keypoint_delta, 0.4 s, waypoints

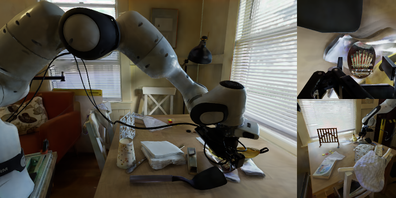R 318 376 531, 19 95 24, -25 -19 95, 67. Camera 424, 0 21 98, 100 -1 0

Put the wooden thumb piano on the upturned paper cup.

R507524508508500497504499505
